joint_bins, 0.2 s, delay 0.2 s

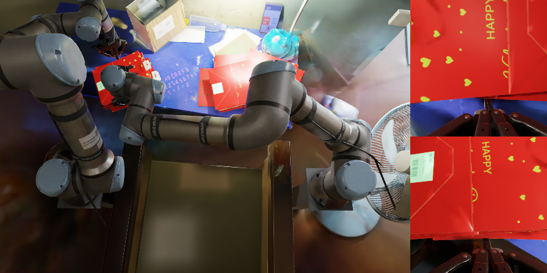R joints -12 -143 -58 -63 80 56, 342 305 196, 19 7 -98, 37 -93 0, 0. L joints -84 -117 -101 -64 87 165, 559 387 182, -19 -7 -98, -36 93 0, 0. Camera -155 -7 1258, 31 1 -95, 1 -100 0

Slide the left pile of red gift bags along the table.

128 128 128 128 128 128 0 128 128 128 127 128 127 0
